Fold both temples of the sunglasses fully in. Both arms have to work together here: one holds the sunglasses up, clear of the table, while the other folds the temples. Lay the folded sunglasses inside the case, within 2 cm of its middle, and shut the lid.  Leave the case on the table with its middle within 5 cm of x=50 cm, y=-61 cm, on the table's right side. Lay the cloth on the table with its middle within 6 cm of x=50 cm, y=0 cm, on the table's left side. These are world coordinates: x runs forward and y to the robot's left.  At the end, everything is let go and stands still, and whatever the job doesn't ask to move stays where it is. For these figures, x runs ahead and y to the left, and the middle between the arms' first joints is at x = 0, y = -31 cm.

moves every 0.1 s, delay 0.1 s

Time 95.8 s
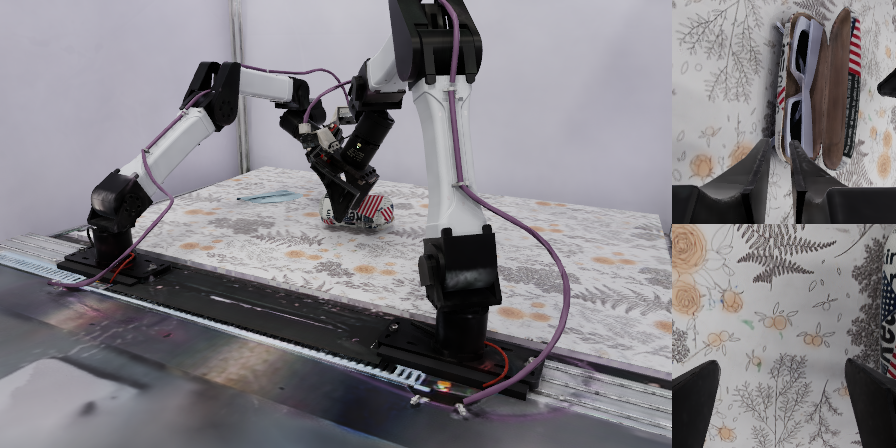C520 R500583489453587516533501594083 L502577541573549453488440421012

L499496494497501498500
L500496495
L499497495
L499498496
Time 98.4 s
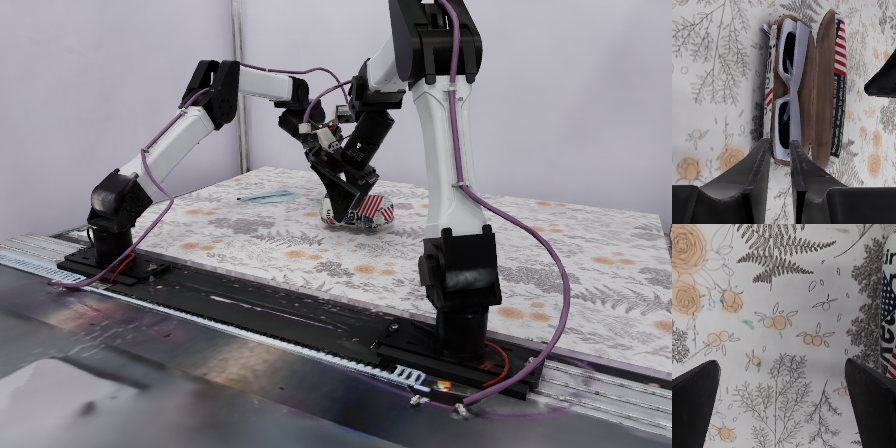C520 R500583489453587516533501594083 L502576539574546451486438423012

L491501512500493501500
L482498524500485501500
L482497526500485501500
R503500511 L491493526503488499500
R506500522 L502495518504494499500
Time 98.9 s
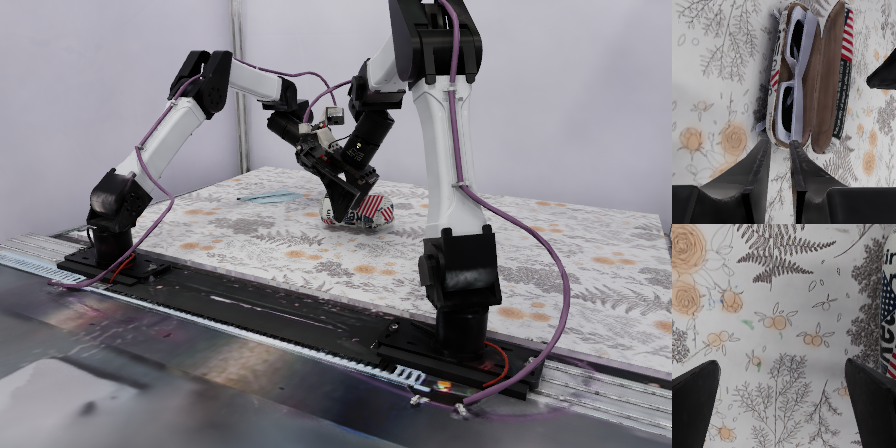C520 R500583489453587516533501594083 L497577541577545455494435424012

R508502531 L506503506502497501500
R510509531 L506507499
R510514525496499500500 L505507498
R507514521495498500500 L505504498
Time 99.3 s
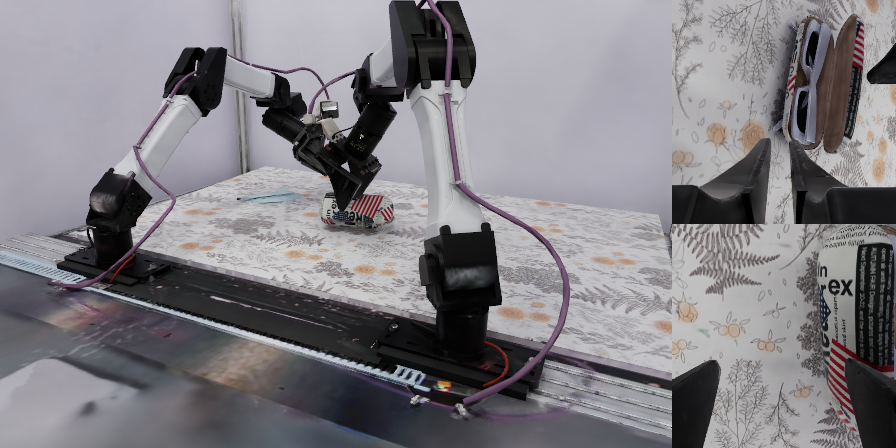C520 R502580501453586520535497594083 L495575546581545462497438421012

R505515518496498500500 L505503498
R504518515496498501500 L503502499
R503523506495498501500
R501525500495498501500
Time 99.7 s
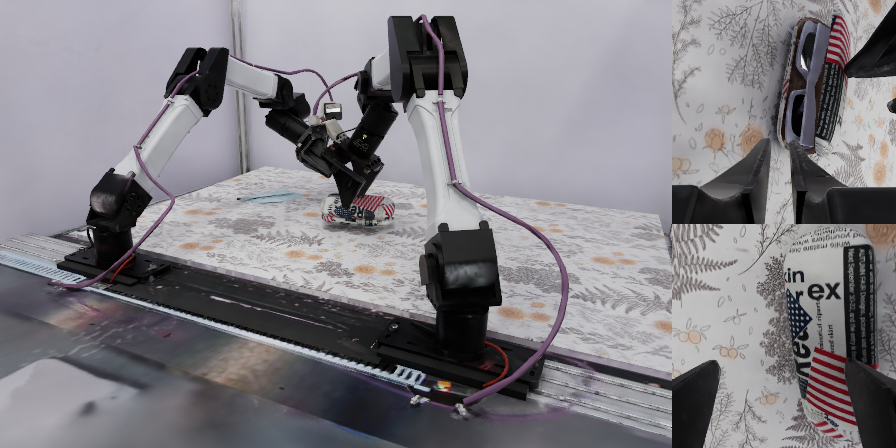C520 R504582508454586520535497594083 L497575546580546462498438421012

R499525496496498501500
R497525494497498502500
R497527492497498502500
R497531489497498502500
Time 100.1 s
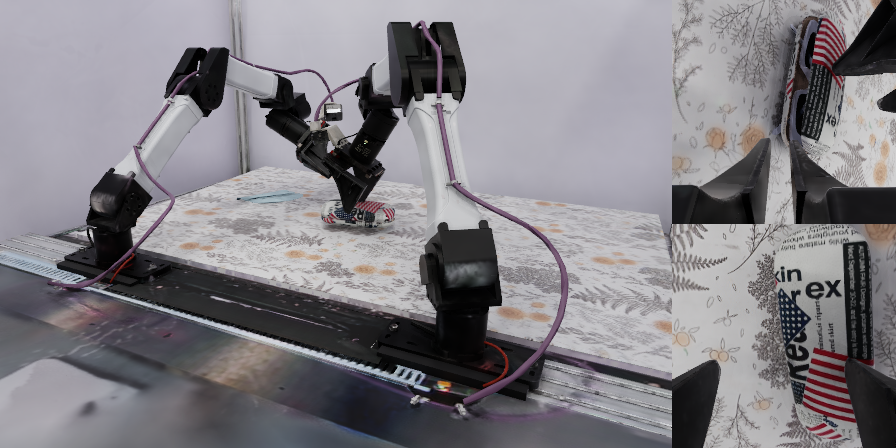C520 R505585509454587519534498594083 L497576546580547462499438421012

R496526490497498502500
R496519492497499502500
R496517487495499502500
R496518486494499502500
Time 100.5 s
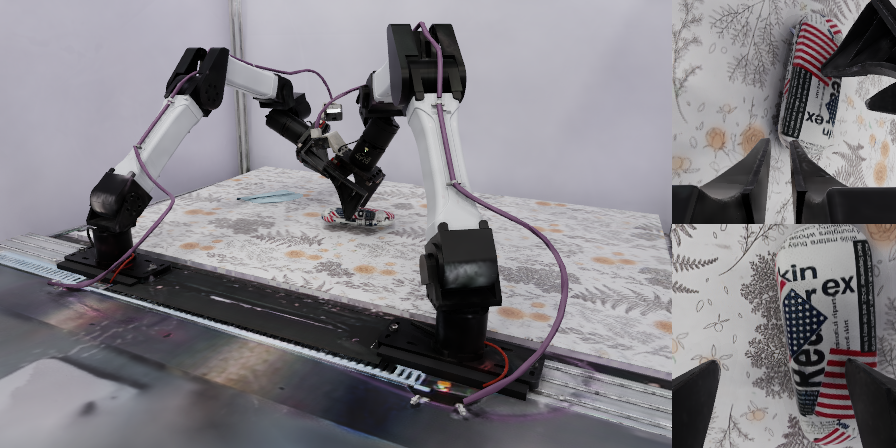C520 R505588510454586520534496594084 L497576546580547462499438421012

R497506491494499502500
R498495495494499502500
R498495495494499502500
R499490503495499502500
